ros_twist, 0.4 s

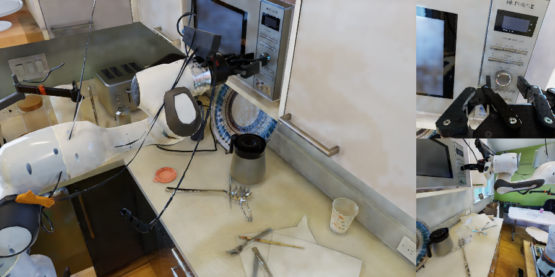R 690 109 651, 100 7 -1, 7 -99 14, 51. Camera 176 -581 1032, 37 70 -60, 88 -47 0

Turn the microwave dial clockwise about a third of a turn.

twist: {linear: {x: 0.024, y: 0.002, z: 0.000}, angular: {x: 0.00, y: 0.00, z: 0.00}}
gripper: {position: 0.051}
